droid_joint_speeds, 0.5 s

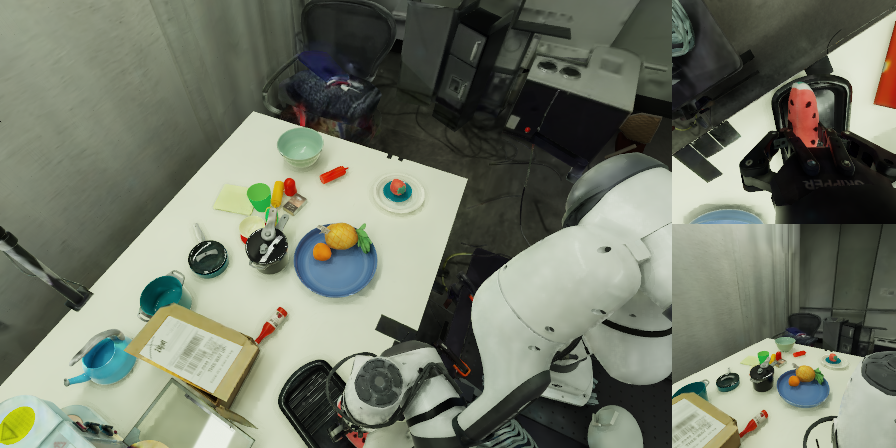R joints 32 10 12 -144 -1 160 75, 348 350 54, 3 10 -99, 50 86 10, 43. Camera 349 433 955, 25 -51 -83, -90 -44 0

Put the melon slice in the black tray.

[0.02, 0.07, -0.02, 0.01, -0.03, 0.05, 0.02, 0.97]
